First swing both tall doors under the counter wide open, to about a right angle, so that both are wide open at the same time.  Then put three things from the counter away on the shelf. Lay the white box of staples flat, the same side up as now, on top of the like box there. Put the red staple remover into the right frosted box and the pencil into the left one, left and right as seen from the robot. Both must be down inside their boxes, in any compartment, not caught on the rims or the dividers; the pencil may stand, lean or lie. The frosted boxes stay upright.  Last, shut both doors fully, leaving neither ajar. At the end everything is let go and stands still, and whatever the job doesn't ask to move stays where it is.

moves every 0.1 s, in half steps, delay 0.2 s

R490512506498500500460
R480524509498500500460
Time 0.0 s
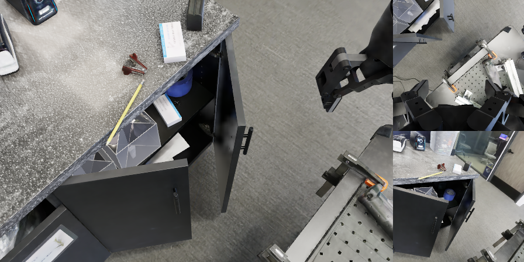C562 R556608321498600501599502511085

R455554520494500500460
R435580529492502498490
R408612542488502497460
R388636549486502497460
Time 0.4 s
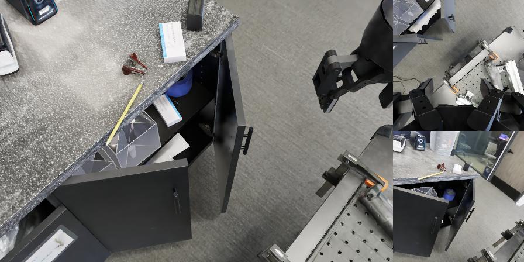C562 R553611323498600500599502511063

R375654556486502497460
R367664558484502497460
R363670559484502497467
R361672559484502497482
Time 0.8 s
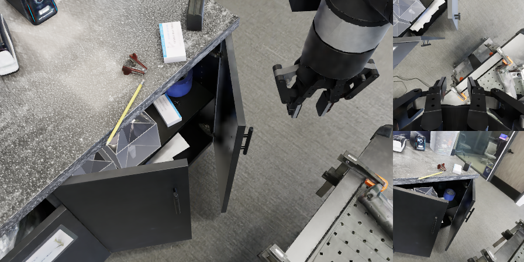C562 R541625329498600496599502510026

R359672559484504497493
R359672561484504497495
R359672561484504495500
R359672561482502495500
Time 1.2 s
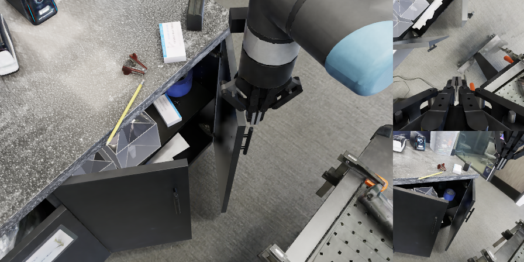C562 R524645337499599489600501509001

R359674561482502495500
R359676559482502497499
R371676554484502497499
R382678546486502497499
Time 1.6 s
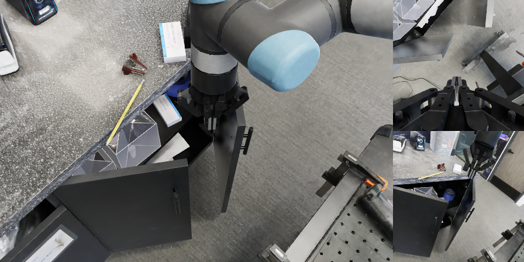C562 R507665345501598482600500507001

R406678531490502498499
R427680516494502498499
R450658502
R466638490
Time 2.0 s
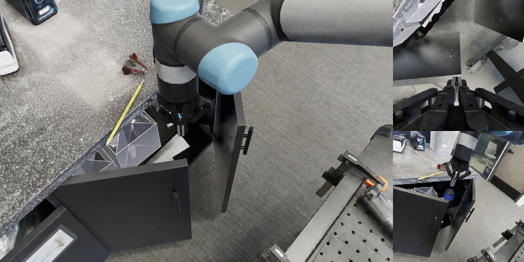C562 R493686351502597477600500507001

R486596467498502500499
R496560450500504500499
R505532432500508500499
R512516418502510500499
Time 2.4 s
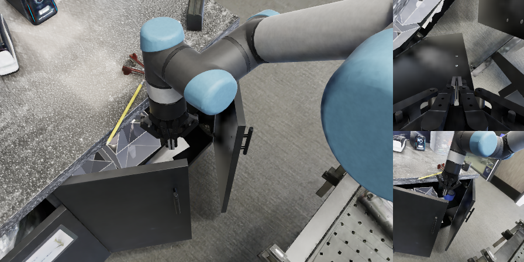C562 R488702350502597476600500506001

R512506408502514500499
R513502403502516500499
R508500380504522500499
R503500362506528500499
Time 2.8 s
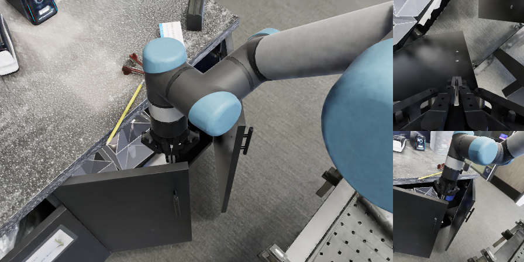C562 R488705342501597477600500502001

R494498346506532498499
R484498337506536498499
R472498334506536498499
R462498334508538498499
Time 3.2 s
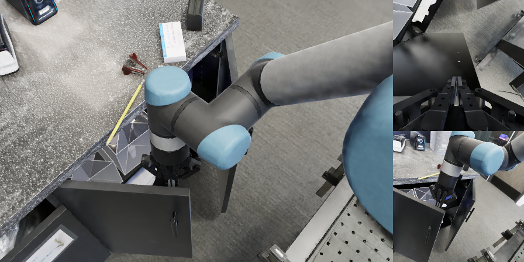C562 R489705327499598479600500491001

R450498339508538498499
R440498343508538498499
R433498355506532498499
R429500364506528498499
